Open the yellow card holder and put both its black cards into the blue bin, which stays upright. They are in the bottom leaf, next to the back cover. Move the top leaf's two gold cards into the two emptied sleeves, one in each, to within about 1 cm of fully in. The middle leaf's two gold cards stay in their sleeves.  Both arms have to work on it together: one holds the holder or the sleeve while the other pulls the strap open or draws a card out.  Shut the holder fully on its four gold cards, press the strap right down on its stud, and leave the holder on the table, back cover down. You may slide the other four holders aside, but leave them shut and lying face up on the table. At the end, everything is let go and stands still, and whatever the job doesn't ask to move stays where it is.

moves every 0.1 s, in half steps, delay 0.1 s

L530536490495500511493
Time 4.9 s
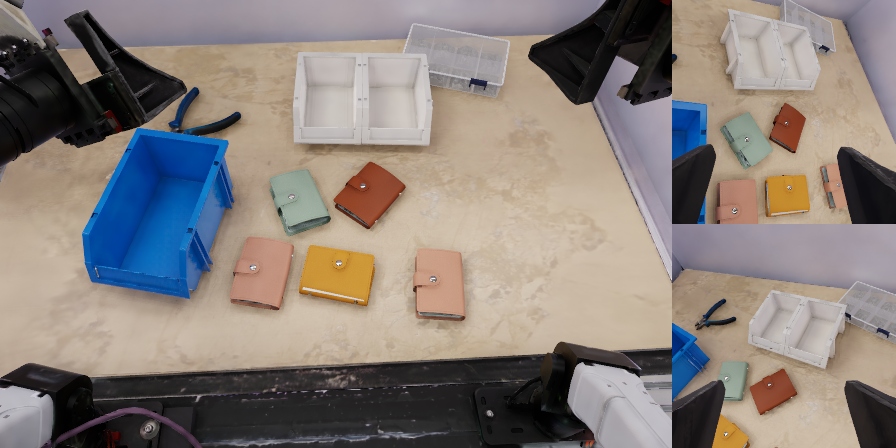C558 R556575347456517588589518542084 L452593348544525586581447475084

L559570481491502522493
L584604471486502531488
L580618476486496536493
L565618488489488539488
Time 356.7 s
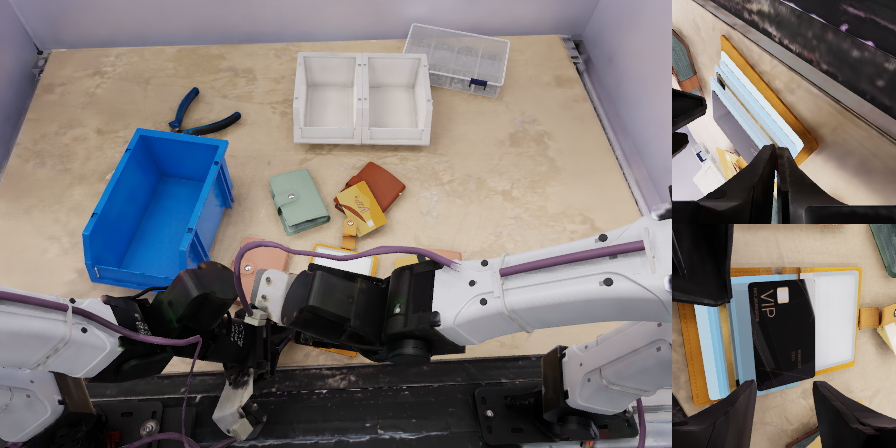C558 R504664317466579552522453585039 L489669311574567506434575495000

L501502494
L501502494
L501502494
R506498492498498504500 L484484501
R514496482499498506500 L468464510
R520490474497496510500 L443436520478484500500
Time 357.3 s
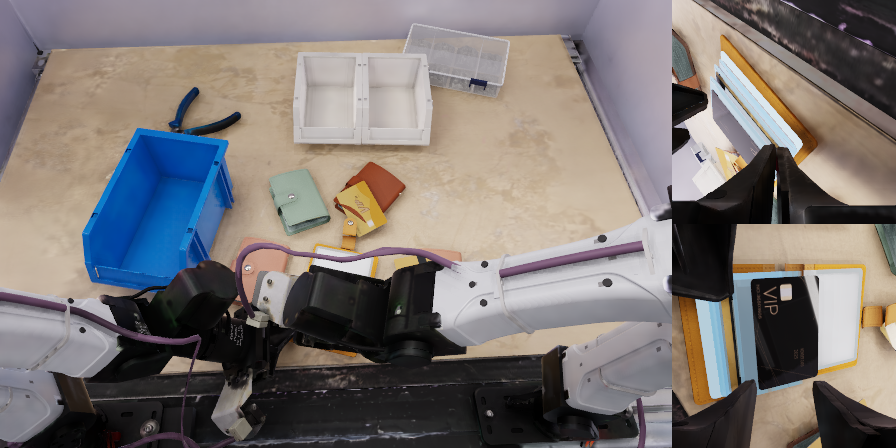C558 R505665316467579551521453586039 L487669311574567506433574493000

R517482471497496514500 L435408530461468493500
R512480472497496514506 L450374537451454482500
R513488475495498513506 L456356542442444477500
R513494480495500509506 L470384536437436479500
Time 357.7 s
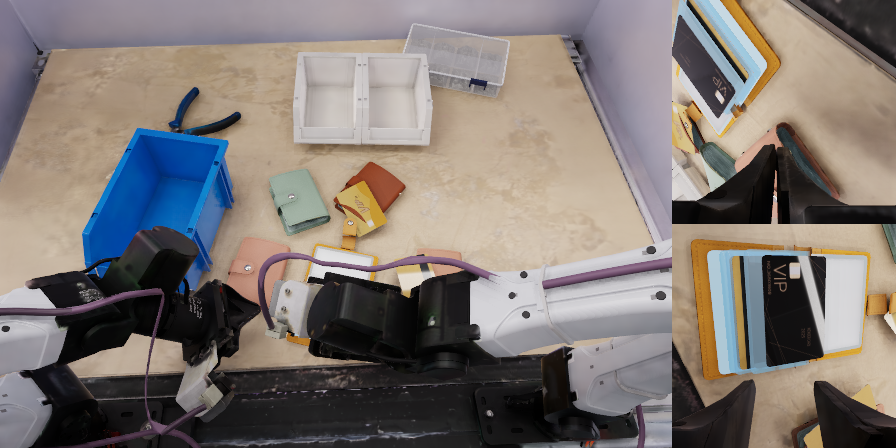C558 R508663313461577550521454587043 L472662315568573506434565462000

R511498483495502506500 L484412535433430481500
R507496486495502506500 L507436535438424486500
R509498487495502506500 L520442548442414486500
R513500488495500506500 L526442567450406488500
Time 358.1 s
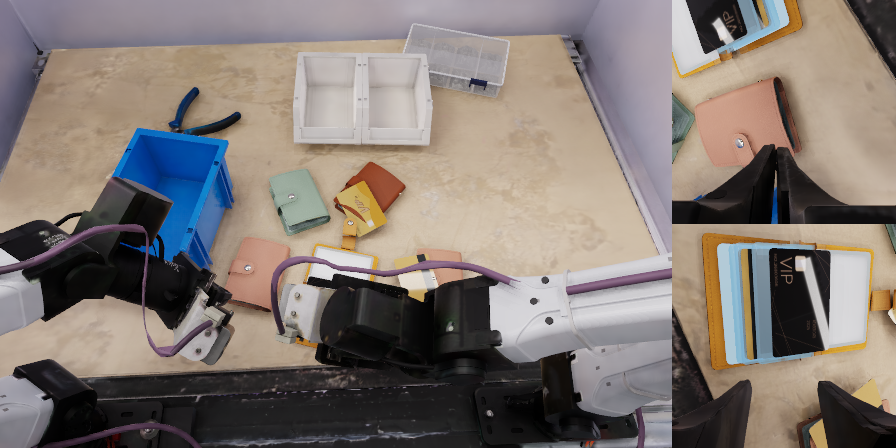C558 R510662311458576549521456587046 L465656316565576502457540419000

R513500488495500506500 L531444581455400491500
R508498488495502504500 L533444589459398492500
R503498490 L535446594460396495500
R496500494497506496500 L535448594462396496500
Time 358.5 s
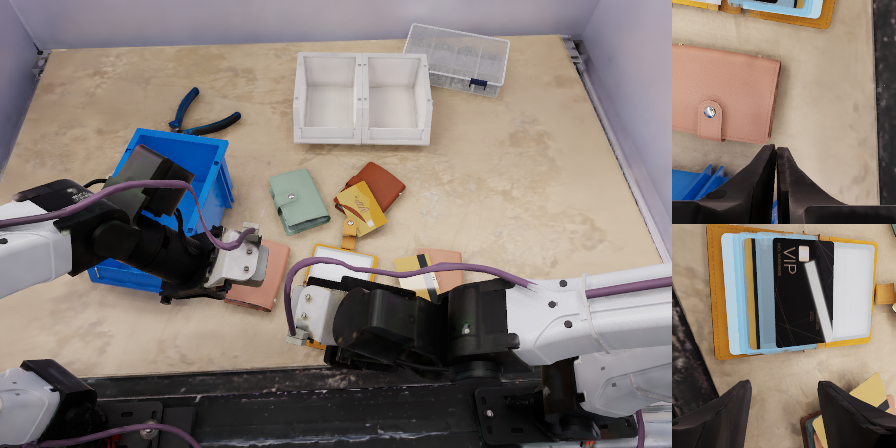C558 R511662310456576547521458588046 L463657319556583503500504400000

R491502495497508489500 L534450596462396496500
R487502500498510486500 L532452595462396496500
R478496504499512484500 L532456595462396496500
R474490507501514485500 L536460588461396498500
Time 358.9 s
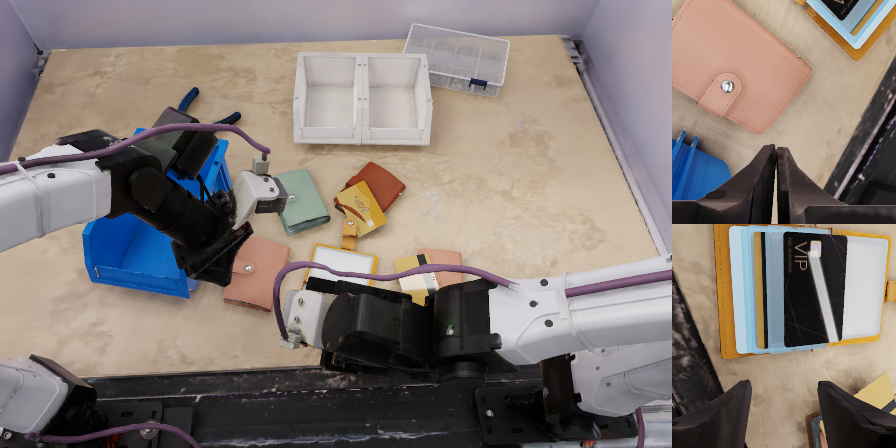C558 R511664309461580546520458589046 L463656325546589501549476416000

R476488508503516481500 L539462583461398498500
R479490510503518477500 L553470577467406499500
R482492509504520475500 L565478571472416497500
R486494511505522473500 L594492553482430495500
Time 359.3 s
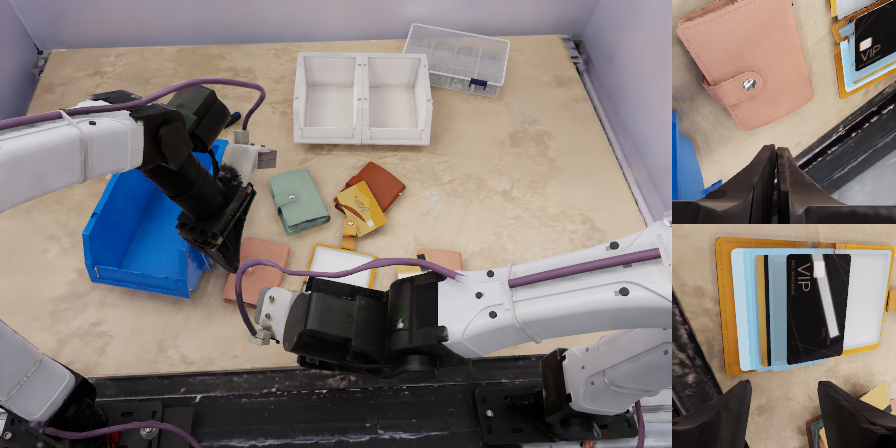C558 R507664310469583547519457588046 L465656328539592494581463454000

R488494510504522471500 L617502535489440495500
R488494510504522471500 L637508526497450492500
R490494511505520469500 L648510531504454488500
R495494511505520469500 L638512551515464483500
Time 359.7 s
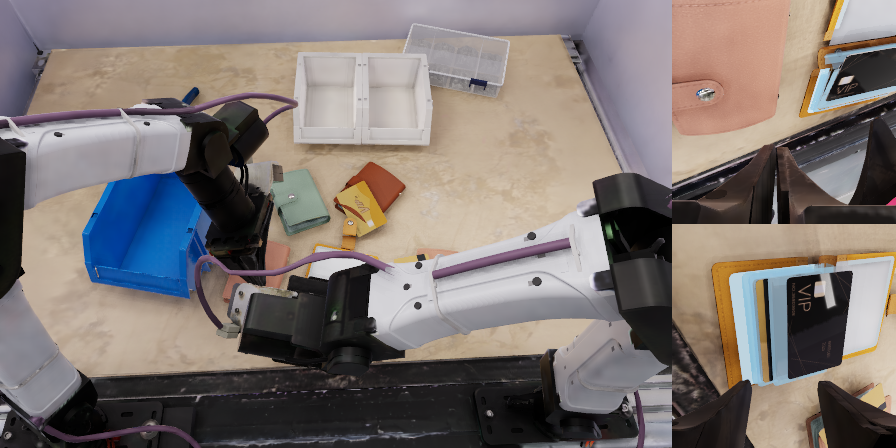C558 R502665311485586548520455587046 L476661323531593483594467493000

R497494510505520469500 L628512566524474479500
R507490508506516476500 L603496575532486476500
R514488507506512483500 L585480580536492474500
R519486507507508490500 L570468579536496474500
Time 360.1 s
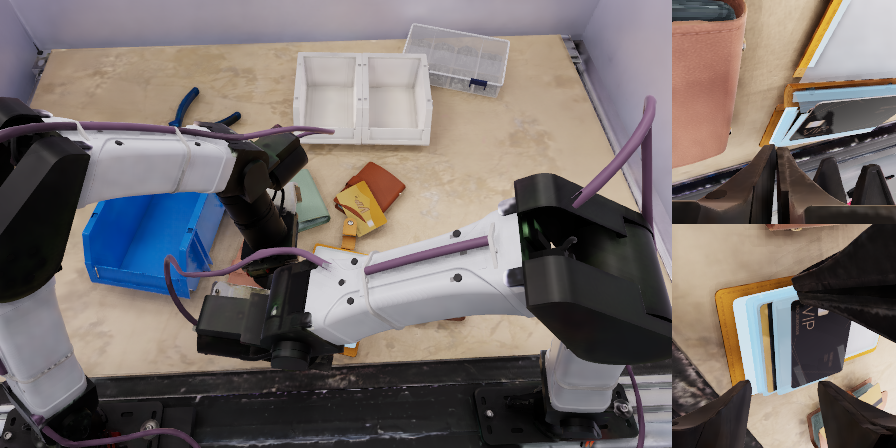C558 R499666311497588548520454586046 L485668320529594481596472507000

R514486507508508493500 L565464576536500474500
R507486508507506495500 L562464572533502474500
R507486508506506496500 L561464569533504474500
R504488506506504496500 L557468565532504476500
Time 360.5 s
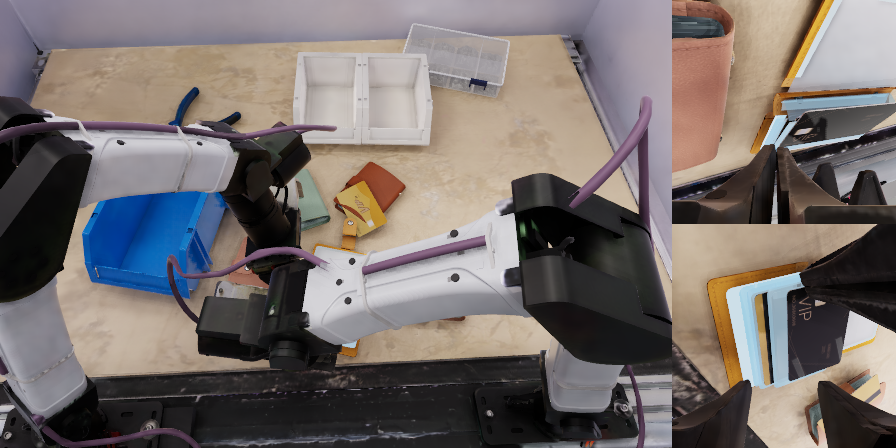C558 R500665311500587549521452585046 L487667323531594484595470509000

R502494505505504498500 L543478547526504480500
L528486532519504485500
L521488524515502488500
L515490519512502490500
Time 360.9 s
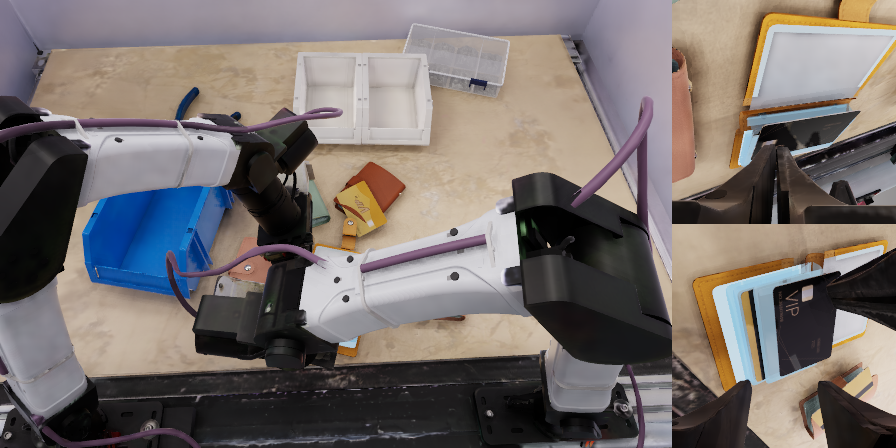C558 R501664312502586551522450584046 L491665327536593491593464506000

L510490512508502493500
L504492505505502496500
L500496500
hold
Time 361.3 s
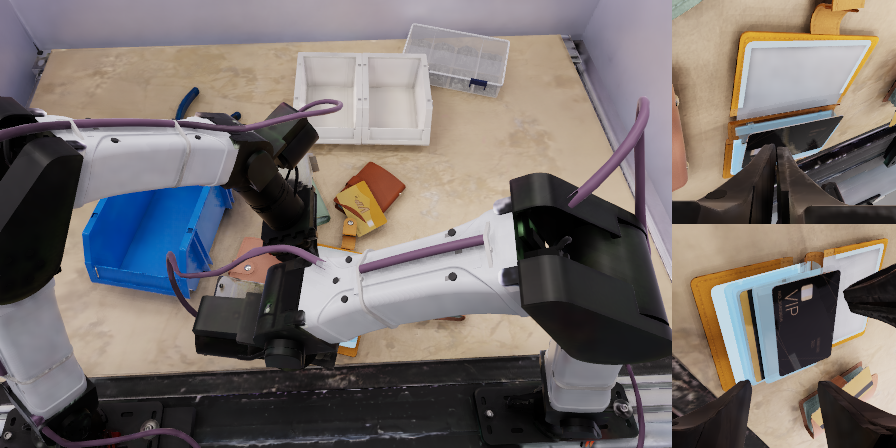C558 R501664312503586551522449583046 L494664330540591496592460503000

L496502495
L496502495
L496502495
L496502495
L496502495
L496502495
L497502496
L498502495
L498502495
L498502495
L499510497
L501518498
L503522499
L503528499
L504532500
L504536502
